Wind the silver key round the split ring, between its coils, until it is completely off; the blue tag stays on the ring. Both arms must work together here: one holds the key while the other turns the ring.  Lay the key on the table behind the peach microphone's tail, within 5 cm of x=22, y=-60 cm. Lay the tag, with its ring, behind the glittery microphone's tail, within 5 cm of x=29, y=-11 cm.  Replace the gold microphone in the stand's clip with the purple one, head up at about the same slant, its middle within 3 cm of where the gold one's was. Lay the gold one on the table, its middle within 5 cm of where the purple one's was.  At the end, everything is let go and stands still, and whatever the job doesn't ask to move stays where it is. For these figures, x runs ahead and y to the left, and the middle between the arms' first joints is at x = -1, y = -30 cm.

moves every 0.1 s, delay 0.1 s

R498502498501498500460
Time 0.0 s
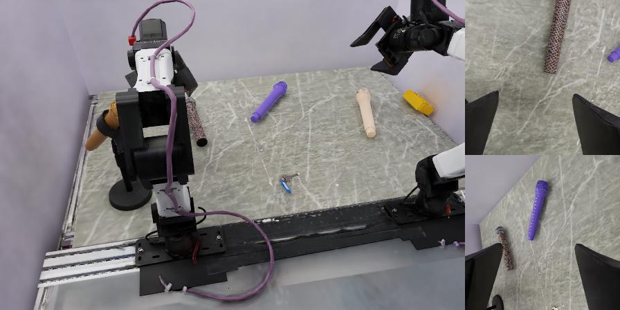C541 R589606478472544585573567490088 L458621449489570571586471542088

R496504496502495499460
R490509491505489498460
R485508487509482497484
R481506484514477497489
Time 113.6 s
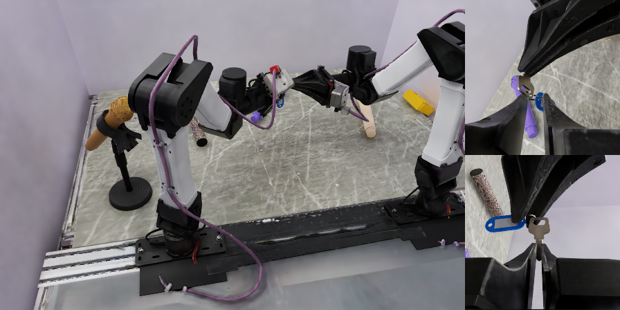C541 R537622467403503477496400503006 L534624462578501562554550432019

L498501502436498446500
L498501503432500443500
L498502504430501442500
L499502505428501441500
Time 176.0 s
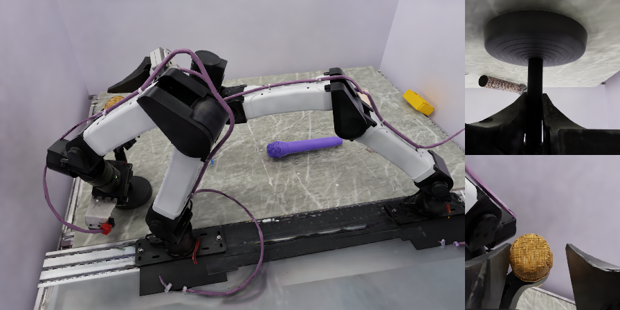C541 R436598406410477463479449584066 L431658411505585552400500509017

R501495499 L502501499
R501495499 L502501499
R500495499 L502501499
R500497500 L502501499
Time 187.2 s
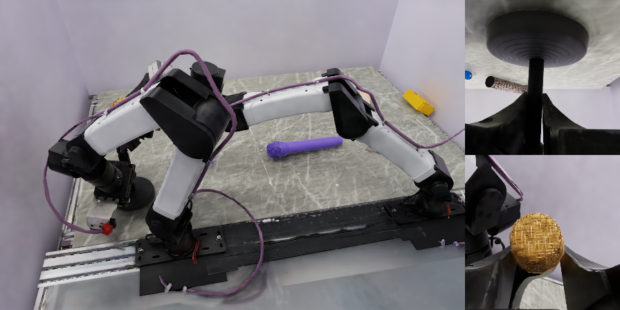C541 R436606406407482467479452585049 L433658410507586550401501511017

R507472492500497505500 L494501503
R507473492500497505500 L494501503
R507473492500497505500 L494500503
R507473492500497505500 L494500504
R507472492500497505500 L493501504
R507472492500497505500 L493501504
R500500500500500500500 L493501503
L494500503
L494500503
L493500504
L493501504
L493501504
L493500504501497501490
L494500503501497501490
L494500503
R500499500500500500518 L493501503
R500499500500500500518 L493501504
R500499500500500500515 L494500504
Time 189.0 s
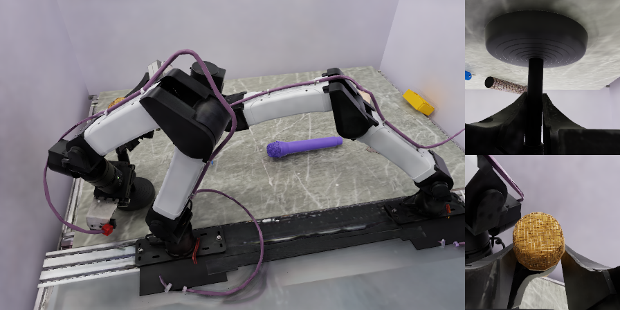C541 R437605406408482466478452585058 L433658409507586550401502511017

R498505504 L494500504
R496512507500503498500 L494500504
R496514507500503498500 L494500504
R496514507500503498500 L494500504
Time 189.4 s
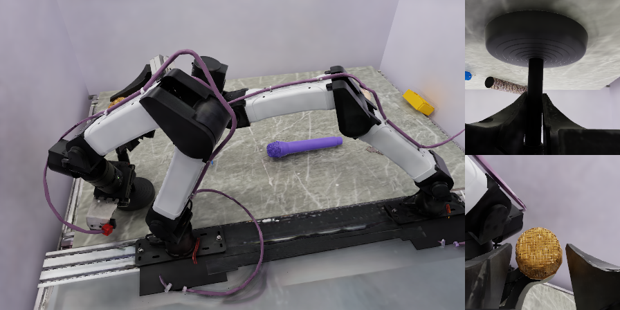C541 R437602404409480464477452585066 L433658409507586550401501511017

R496514507500503498500 L494500504
R496513506500502498500 L494500504
R495510505 L494500504
R493506503 L494500504
R492502502 L494500504
R491499501 L494500504
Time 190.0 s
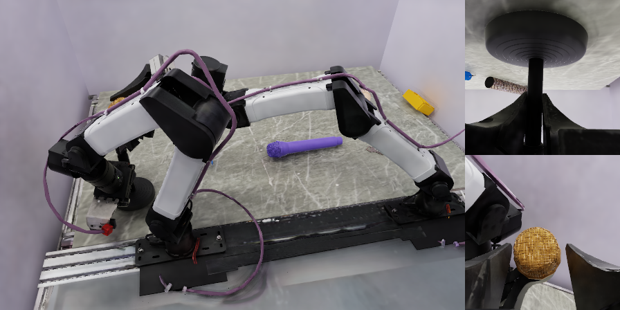C541 R437602405408480465478452585066 L433658409507586550401501511017

R493502500 L494500504
R495506499 L494500504
R495511499500501497500 L494500504
R495511499 L494500504
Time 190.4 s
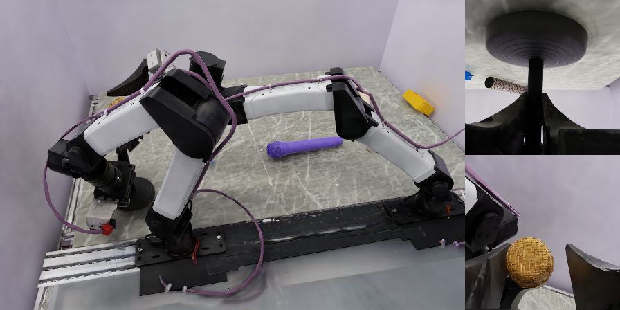C541 R436599405408480466479452585066 L433658409507586550401501511017

R496510499 L494500504
R496510499 L494500504
R496509498 L494500504
R497506498 L494500504
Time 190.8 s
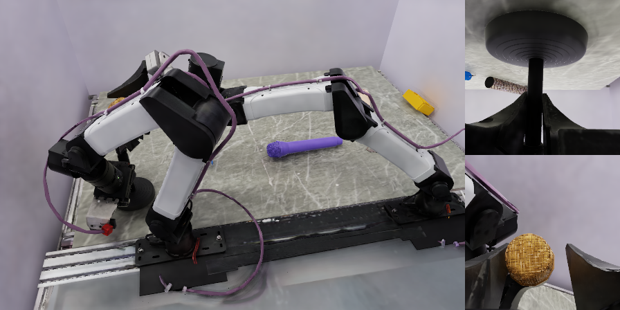C541 R436601405408481467479453585066 L433658409507586550401501511017

R499501497 L494500504
R500497498 L494500504
R501494499 L494500504
R501495500 L494500504
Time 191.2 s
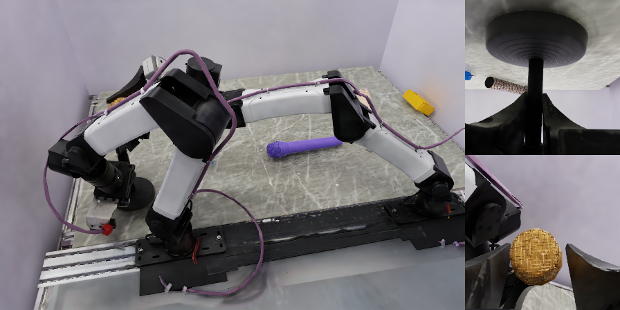C541 R435603405407482467478453586066 L433658409507586550401501511017

R501497501 L494500504
R501498501 L494500504
R501497501 L494500504
R501497500 L494500504
R501497500 L494500504
R501497501 L494500504
R501498500500500501460 L494500504
R501498500500500501460 L494500504
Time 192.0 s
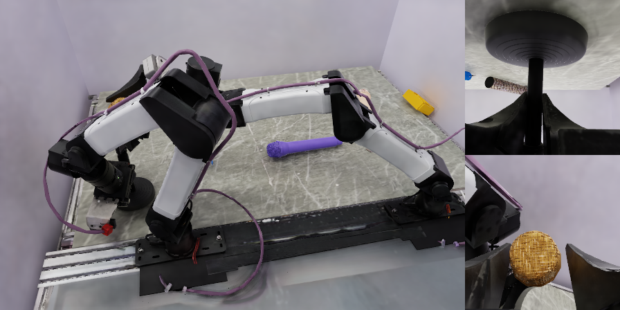C541 R435603405407482467478453585060 L433658409507586550401501511017

R501498500500500501460 L494500504
R501497502500500501460 L494500504
R501497502500500501460 L494500504
R501497502500500501460 L494500504
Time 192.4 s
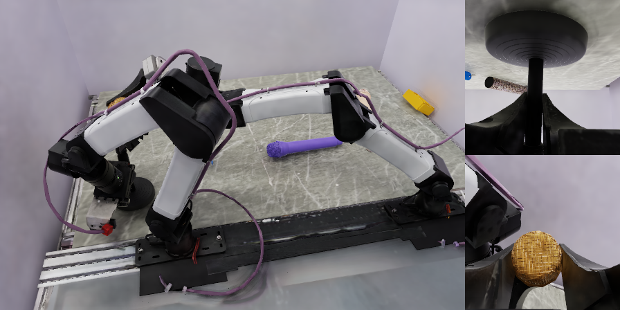C541 R435603404408482466478452585048 L433658409507586550401501511017

R501497501 L494500504
R501498501 L494500504
R500494502496504503490 L494500504
R499490504493509504490 L494500504
R499487505490513507490 L494500504
R500484505488516508490 L495500504
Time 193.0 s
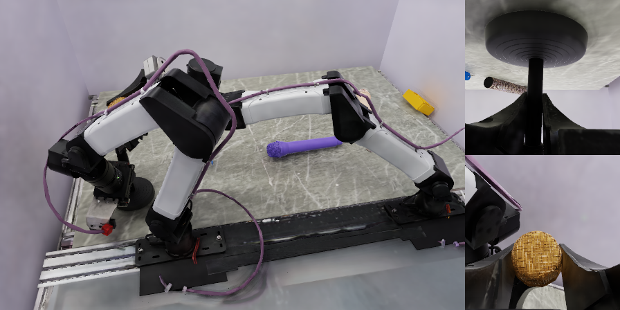C541 R435603405407480469481454587048 L433658409506586550401501510017

R502483502495509505490 L496500504
R504482499502500501490 L498500504
R507481496509491498490 L499499504
R509478493513486496490 L499499503
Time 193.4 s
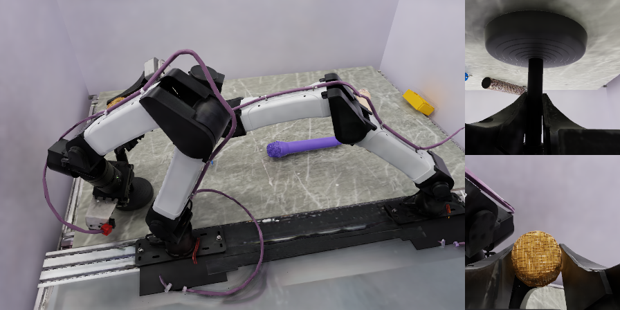C541 R434603405406475477489458590048 L432658409505586550400501510017

R512475489515484496490 L499500503
R515471487514484496490 L499500503
R519466486510487499490 L499500504
R522461485507490500490 L499500504
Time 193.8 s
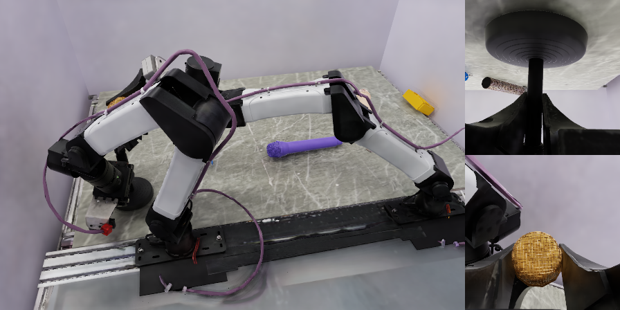C541 R435603404407484466478451584048 L432658409506587550400501510017

R521461486505492502490 L498500504
R519462487504493502490 L498499504
R517462487502493503490 L497499504
R516462488502493504490 L497499504
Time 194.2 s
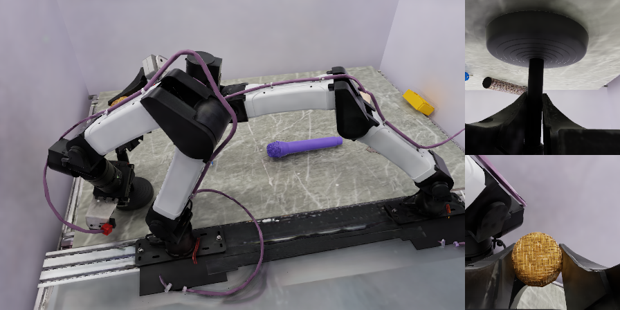C541 R436602404408487464475448582048 L432658410506587550400501510017

R516462489501493504490 L497499504
R516462489501493504490 L497499504
R515462489501493504490 L497499504
R515463488501493504490 L497500503
R515462488501493504490 L497499504
R515463488501493504490 L497499504
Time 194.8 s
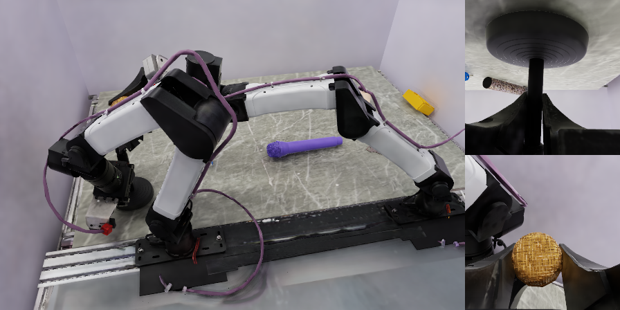C541 R436602404408488464475448581048 L432658410506587550401501510017

R514463489501493504490 L497499504
R514464489501493504490 L497500503
R514464489500493504490 L497499504
R514464489500493504490 L497499504
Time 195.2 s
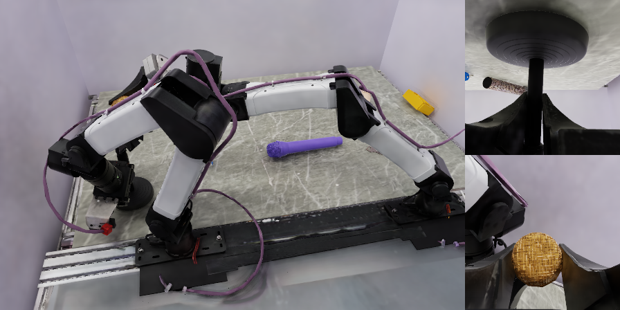C541 R437602404408488463474447581048 L432658410506587550401501510017

R513464489500494504490 L497500504
R513465489500494504490 L497500503
R513465489500494504490 L497500503
R513465490500494504490 L497499504
R513465490500494504490 L497500504
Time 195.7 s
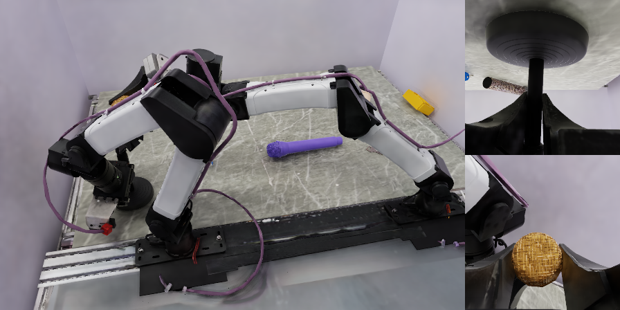C541 R437602404408489463474447581048 L432658410506587550401501510017

R512466490500494505490 L497500504
R511468491500495505490 L497499504
R511468492500495505490 L497499504
R510468492500496505490 L497499504
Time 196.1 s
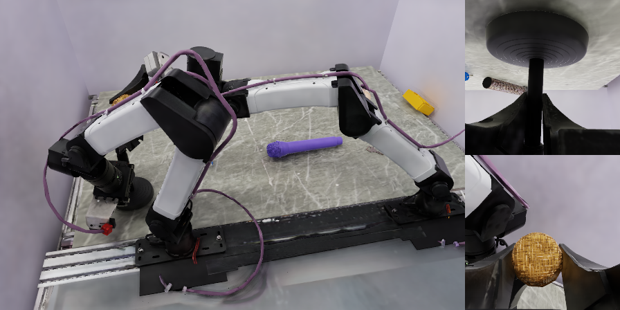C541 R438601403408489461472447580048 L432658409506587550400501510017

R510470493500496505490 L497499504
R509470494500497506490 L497499504
R507472495500497506490 L497499504
R506474495500498506490 L497499504
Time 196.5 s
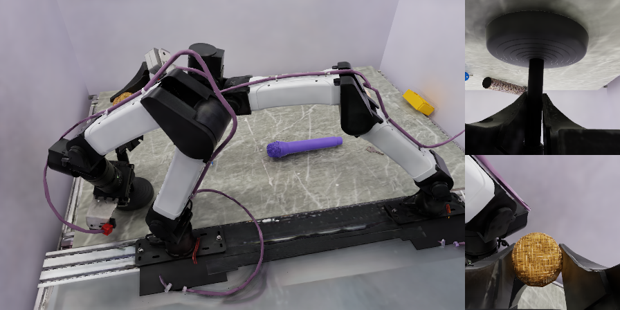C541 R439599403409490460470447580048 L432658409506587550400501509017

R505477496500499506490 L497499504
R504477497499499506490 L497499504
R504478497500499506490 L497499504
R504479497500499506490 L497499504
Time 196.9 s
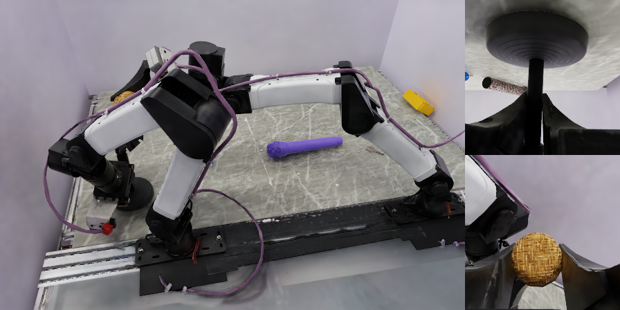C541 R439599403409490459470448580048 L432658409506587550400501509017

R503480497500499506490 L497499504
R503481497500500506490 L497499504
R503481497501500505490 L497499504
R503482498501500505490 L497499504
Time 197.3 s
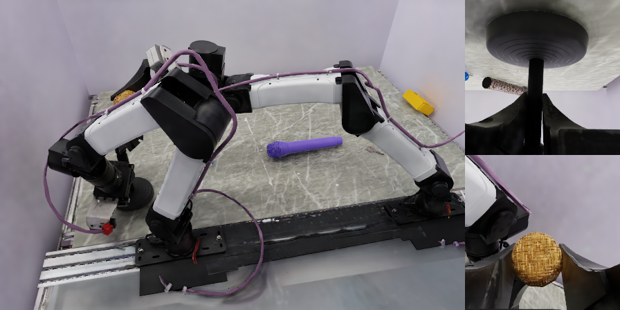C541 R439598403409490459469449580048 L432658409506587549400501509017

R502483498501500505490 L497499504
R501487500501501505490 L497499505503501501490
R499490502502502504490 L497498505503501501490
R499491502502502504490 L497498505503501501490
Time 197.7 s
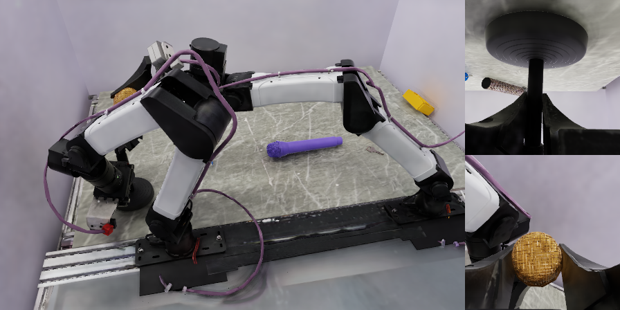C541 R440596402410489457468449580048 L432658409506587549400502509017

R499491502502502504490 L497498505503501501490
R499491502502502504490 L497498505503501501490
R505484499502501504490 L497498505503501501490
R510478496503501503490 L497498505503501501490
R516471493503500503490 L497498505503501501490
R521465490504499503490 L497498505503501501490
R522468491504499502490 L498498505503501501490
R517483495504500499490 L498498505504501501490
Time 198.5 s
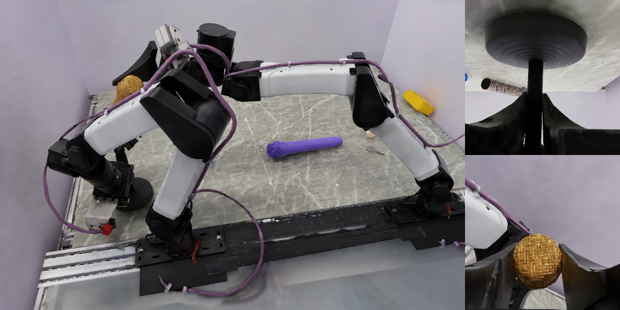C541 R445584397413485454468447578048 L432658409505587549400501509017

R511502500504502495490 L499497505504501500490
R506517504505503493490 L500497505504500500490
R502527506505503489490 L501497505504500500490
R495546508504504484490 L502497504503500499490
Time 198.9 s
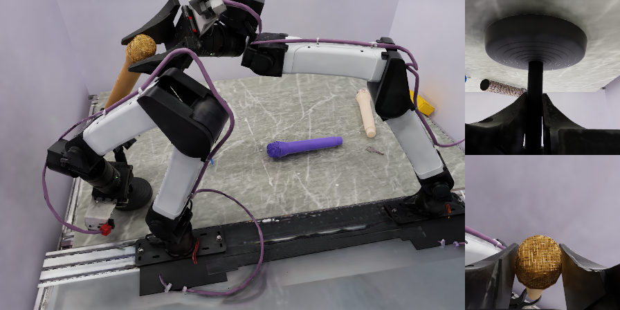C541 R458558391418473449473440575048 L431659409505587549400501509017

R474586511501504473490 L502498504503500499490
R453621514499504464490 L502498504503500499490
R439641515497504460490 L502498504503500499490
R436645516497504459490 L502498504503500499490
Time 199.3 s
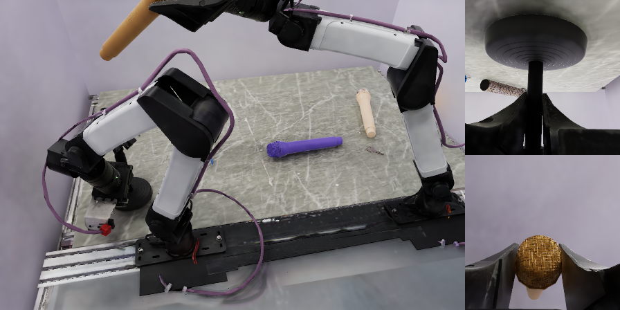C541 R470538390423462448485432572048 L431659409505587549400501509017

R436644516496504459490 L502498504503500499490
R436644515496504459490 L502498504503500499490
R437642515496503459490 L502498504503500499490
R441636514496503461490 L502498504503500499490
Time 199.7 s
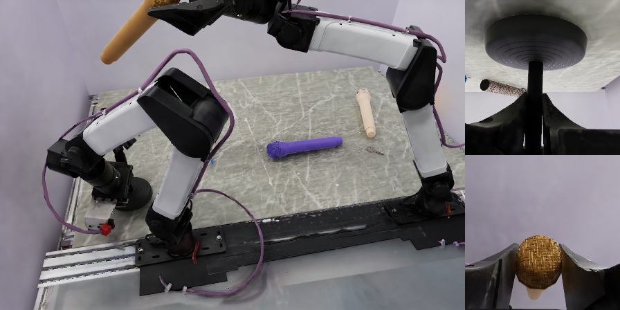C541 R468542390422465448482433572048 L431659409505587549400501509017

R451618513496503466490 L502498504503500499490
R466591511497503473490 L502498504503500499490
R484555505498502480490 L502498504503500499490
R500525498499500486490 L502498504503500499490
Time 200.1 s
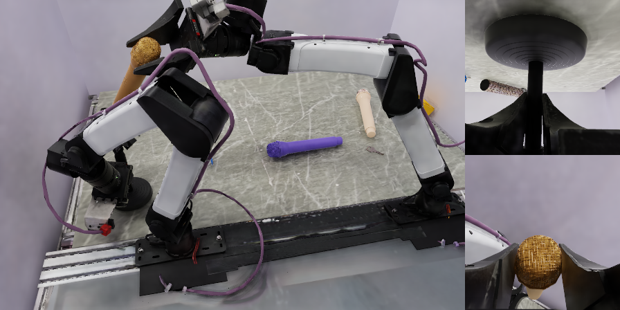C541 R457565392415481450470439573048 L431659409505587549400501509017

R506517495499499485490 L503498504503501499490
R511512495498500485490 L503498504503501499490
R516506495498500485490 L503498504503501499490
R520500494498500487490 L503498504503501499490
